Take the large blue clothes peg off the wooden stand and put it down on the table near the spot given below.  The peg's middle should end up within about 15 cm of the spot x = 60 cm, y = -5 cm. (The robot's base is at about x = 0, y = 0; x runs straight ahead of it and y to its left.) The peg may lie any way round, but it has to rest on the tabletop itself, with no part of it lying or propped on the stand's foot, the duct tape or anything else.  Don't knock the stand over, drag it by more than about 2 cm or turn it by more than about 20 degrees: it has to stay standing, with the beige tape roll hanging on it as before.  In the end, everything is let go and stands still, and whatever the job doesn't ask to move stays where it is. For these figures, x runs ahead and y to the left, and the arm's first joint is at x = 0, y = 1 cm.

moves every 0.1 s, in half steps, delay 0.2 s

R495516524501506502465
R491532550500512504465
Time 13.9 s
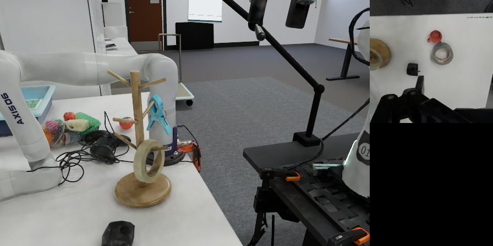C524 R527511344487599496527500404087e647444392

R480558591501522508468
R475578624500532511478
R472588643501536513487
R473592646502538514500
R472592643503538516500
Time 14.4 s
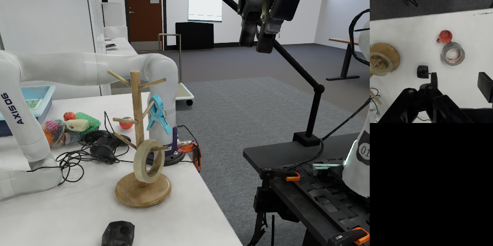C524 R523519355486599497518500402054e647444391

R470592639503540516500
R465592637503540516500
R461594637502540514500
R453598633503538512500
R446602632502538510500
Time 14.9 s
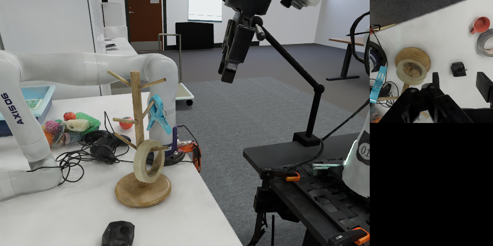C524 R517537381477597502495501400052e647444387

R438604629502538510500
R431606628502540510500
R419608622501540508500
R411610618501538508500
R404602602502530506500
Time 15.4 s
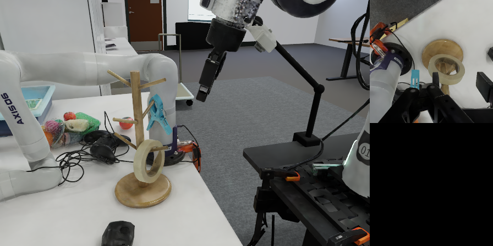C524 R508554404470595509472500404052e628438384

R403594589502522504500
R414576567500512500500
R422560551500508500500
R444534533
R464516522
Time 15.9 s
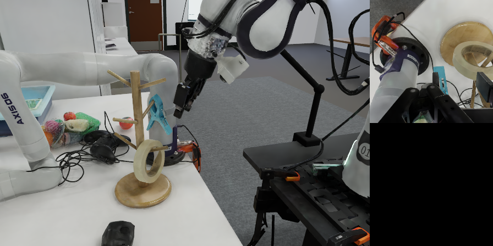C524 R495571420469594514458500409052e599438388

R478504516
R488496512
R491494510
R493496509
R495496509
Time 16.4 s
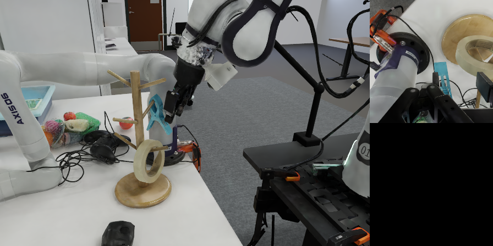C524 R490575422469594514458500409052e590440390

R496498506
hold
hold
hold
hold
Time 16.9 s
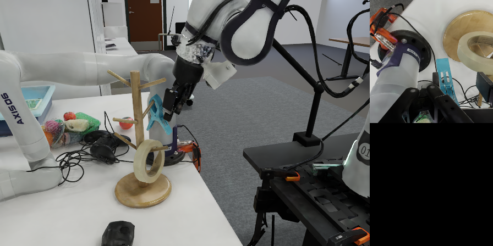C524 R489574424469594515456500410052e590440391

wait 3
R489510505
R481518510
R476524515
R476526515
R478524514
R481520512
R483518512
R483514512
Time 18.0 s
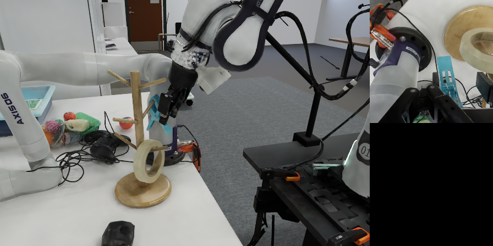C524 R486578426469594515456500410052e585442392

R484514509
R486510508
R491508504
R494504502
hold
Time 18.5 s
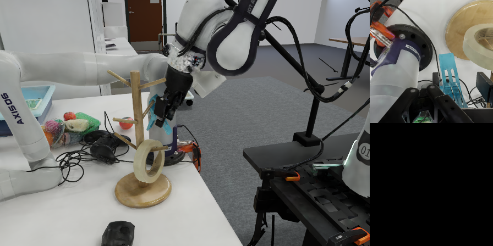C524 R483580428469594515455500411052e581443393

hold
hold
R500498500500496500460
R502498499500496500460
R502498499502498499460
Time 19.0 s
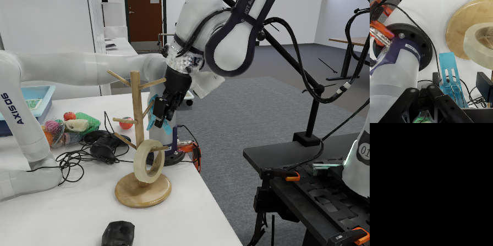C524 R483581428469594515455500411050e580444393

R502498499502498499461
R502498499500500500470
R502498499500500500478
R502498499500500500478
R508490499500500500478
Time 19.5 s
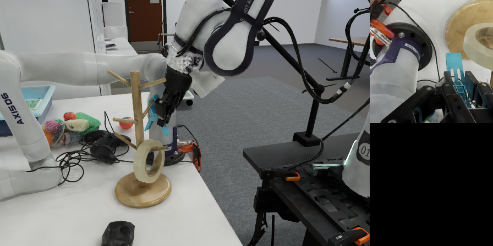C524 R482581428469594515456500410022e580444394

R517482499
R524476505
R532472513
R537472521
R540476527
R543480523
R545482518
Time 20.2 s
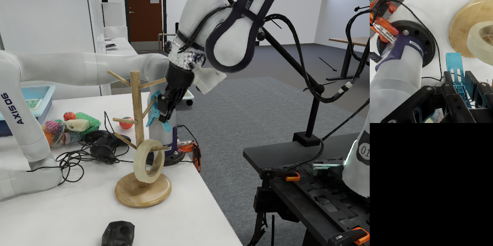C524 R484578431468593515457500410022e582443393

R558480499
R570476481
R584476457498502496490
R592476441499506498490
R599476431499508498490
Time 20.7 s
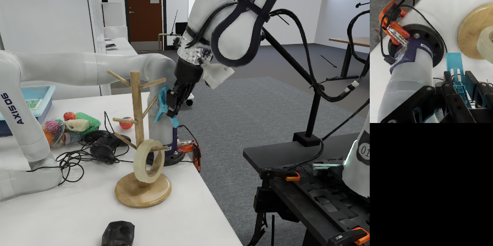C524 R490576433468593516457500410022e588441393

R584478442497510499490
R575480435498512501490
R565482429500514500490
R564486416500514500490
R556488433500512500490
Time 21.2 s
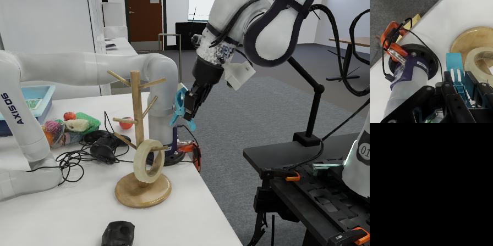C524 R502574423469594515456500410022e599437388

R547490432501514497490
R539490429501514497490
R533494419503516497490
R529494435504514498490
R521498437504514498490
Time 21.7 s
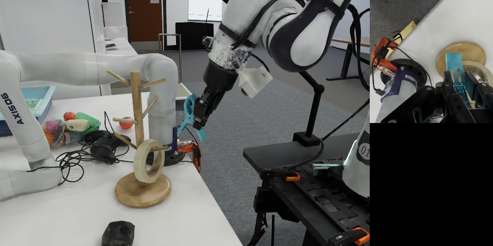C524 R508574407469594515452498412022e607437382

R514502437504516498490
R508506427504516498490
R506506443506514498490
R495510443506514498490
R483514444506516498490
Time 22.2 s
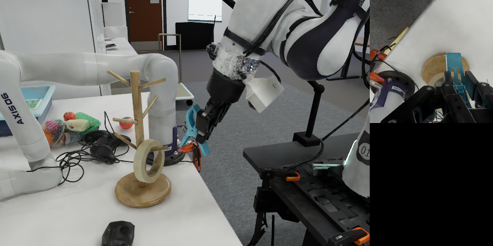C524 R509576391470594516448498414022e608437377

R472520436504516498490
R475520446504514498490
R466530447501516497490
R460538447501516497490
R452546440499516498490
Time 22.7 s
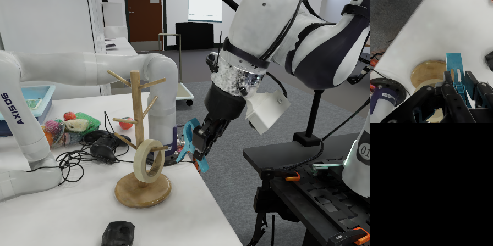C524 R507578378470594519445499417022e603438375

R456540449497514499490
R451550451497516499490
R448560455497516499490
R443572453497516499490
R453564457497514499490e390548549
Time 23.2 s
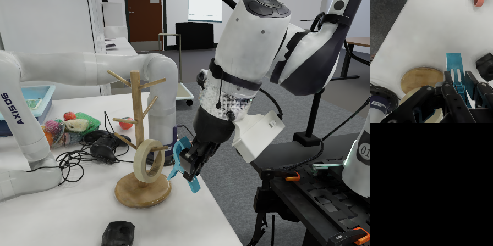C524 R501585369472594521441501419022e589440382

R455576465497514499490e390556538
R457586477500512500490
R458592483501512502490
R464582487501510502490
R471578493500510500490
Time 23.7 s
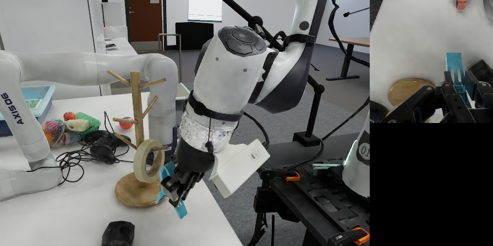C524 R494597362473594521437500422022e572448392

R477568497503508501490
R482560499503506501490
R485552500503506503490
R487544501503506503490
R488536503503506503490
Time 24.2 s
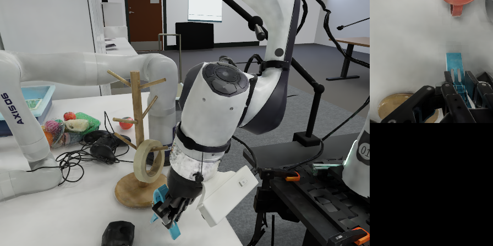C524 R491609361475595521436500423022e560457395

R488530503503506503490
R491526504503506503490
R491526504504504505490
R493526503504504505490
R493522503504504505490
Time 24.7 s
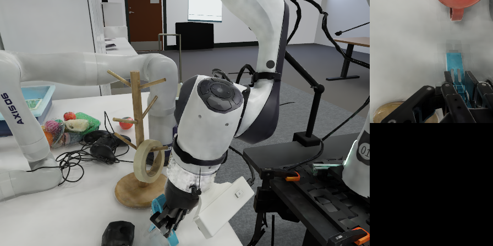C524 R490614361476595521435500424022e555461396

R493516503503506503490
R493510505503506503490
R495506504503506503490
R496506506503506503490
R498506505503506503490
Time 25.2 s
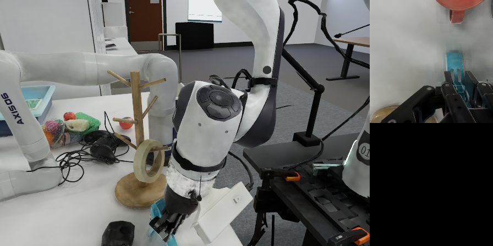C524 R489617360475595521436500424022e553463396

R497504503
R497504503
R498504505
R498504505
R497504503
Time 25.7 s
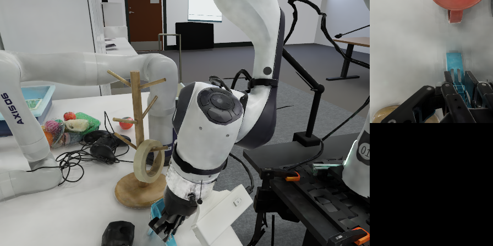C524 R489617360475594523434500425022e553464396

R497504503
R497504503
R497504503
R497504503
R497502503500500500539
R497502503500500500539
R497500503500500500538
R500498500500500500529
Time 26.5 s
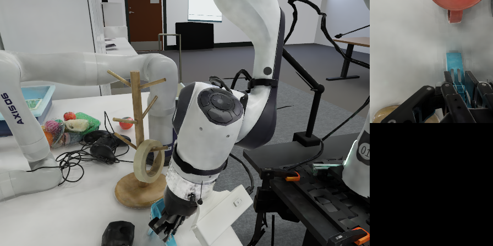C524 R489617361475594523434500425027e553464395

R514484487500498500521
R527470476500498500512
R551436456
R574402444
R598374460
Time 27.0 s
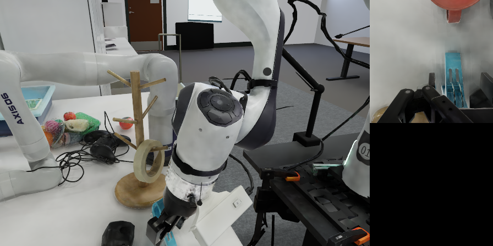C524 R489617359475594523434500425061e554462394

R614356486
R594386512505498502500
R596388535505496502500
R598388545
R578414540
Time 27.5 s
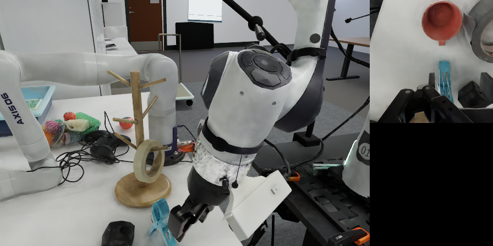C524 R502600349474594522433499426061e569449387

R552436541506496504500
R533464536507496506500
R523482527
R517492519
R513496514
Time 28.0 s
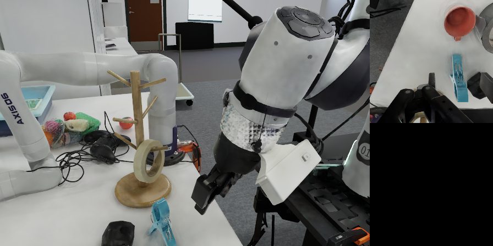C524 R511588353474594523432500426061e590440378

R508496509
R507494506
R503496501
R501496497
hold
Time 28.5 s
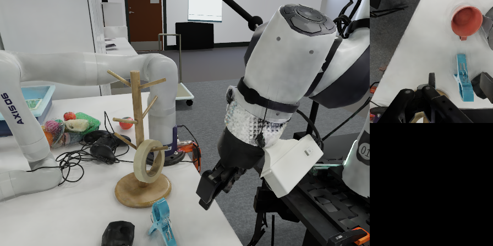C524 R513588355474594523433500426061e593439377

hold
hold
hold
hold
hold
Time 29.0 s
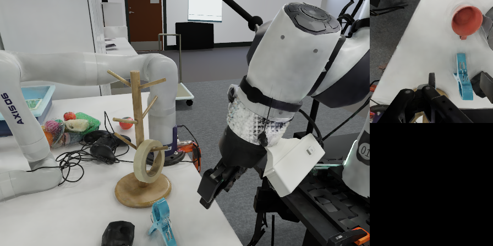C524 R513587355474594523434500425061e594439376

hold
hold
hold
hold
hold
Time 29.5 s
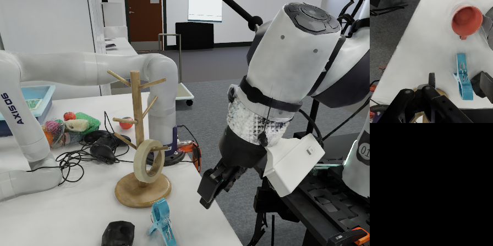C524 R513587355474594523434500425061e594439376

hold
hold
hold
hold
hold
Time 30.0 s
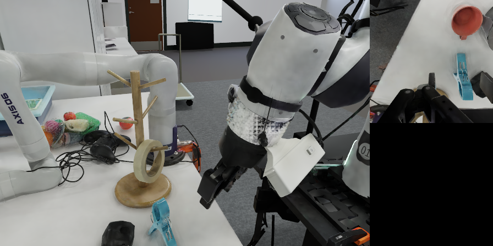C524 R513587355474594523434500425061e594439376

done
